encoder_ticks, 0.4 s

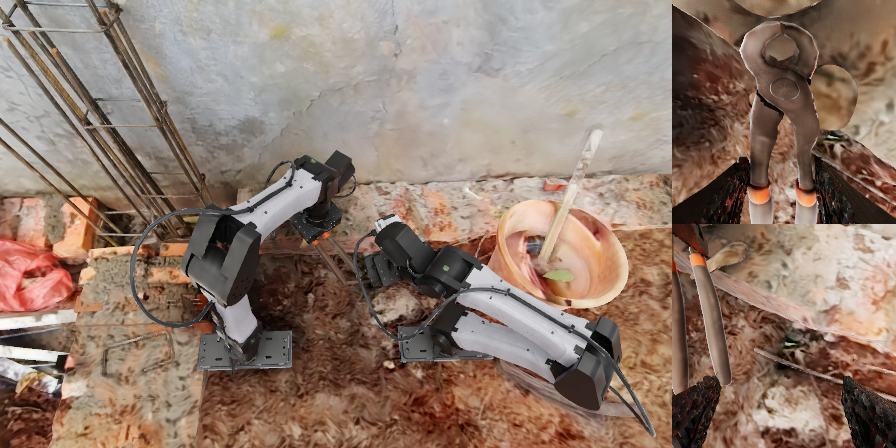R joints 50 45 35 -46 14 21, 171 -92 117, 53 25 -81, 41 -91 -2, 85. L joints -36 98 73 -65 -3 -72, 250 59 84, 3 5 -100, 58 -81 -2, 46. Camera -177 32 948, 46 -2 -89, -4 -100 0
2616,2557,2443,1520,2206,2290,85,1638,3162,2878,1306,2013,1227,46

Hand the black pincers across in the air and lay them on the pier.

2667,2630,2518,1453,2300,2450,86,1704,3042,2751,1337,1949,1239,0
